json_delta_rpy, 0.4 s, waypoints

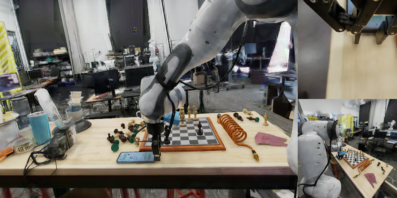R 453 241 12, -1 0 -100, 92 -40 -1, 33. Camera -217 432 441, 94 -25 -24, -28 -95 -10

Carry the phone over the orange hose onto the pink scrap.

{"arm": {"position": {"x": 3.5, "y": 7.0, "z": 28.3}, "rotation": {"roll": -0.1, "pitch": 0.0, "yaw": 0.1}, "grip": 0.38}}
